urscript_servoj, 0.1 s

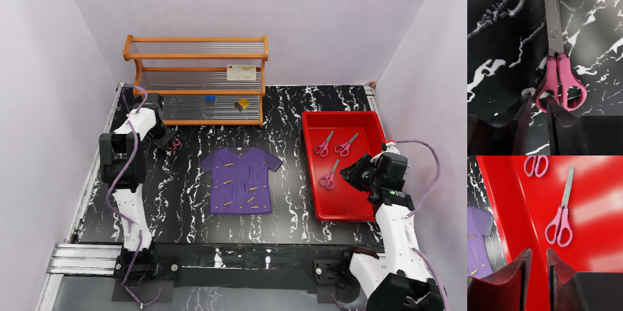R joints -13 55 35 -20 -16 25, 283 -316 133, 78 7 -62, -29 -83 -47, 17. L joints 2 126 96 -48 -7 -50, 446 312 16, 21 12 -97, 79 -61 10, 17. Camera -142 32 947, 51 2 -86, 2 -100 -1
servoj([-0.2345, 0.9520, 0.6022, -0.3553, -0.2723, 0.4376]) # right
rq_move(204) # right
servoj([0.0312, 2.1972, 1.6717, -0.8415, -0.1216, -0.8740]) # left
rq_move(205) # left

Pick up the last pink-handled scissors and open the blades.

rq_move(208) # right
servoj([0.0315, 2.1997, 1.6608, -0.8375, -0.1202, -0.8660]) # left
rq_move(203) # left
